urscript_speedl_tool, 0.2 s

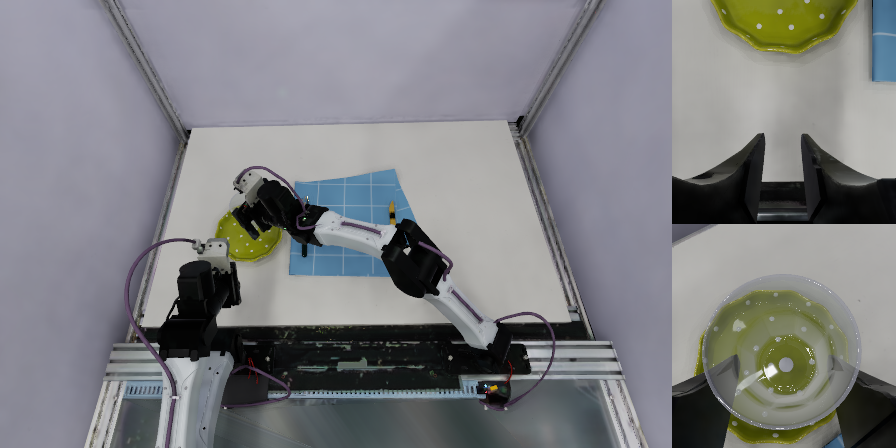R -252 838 518, -77 40 50, 54 0 84, 74. L -280 836 319, 0 64 77, 100 0 1, 29. Camera 955, -3 87 50, 100 3 0

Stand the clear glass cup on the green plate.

speedl(in_tool([-0.064, -0.040, 0.050, 0.00, 0.03, 0.00]), a=5) # right
rq_move(160) # right
speedl(in_tool([0.000, 0.000, 0.000, 0.00, 0.00, 0.00]), a=5) # left
rq_move(170) # left
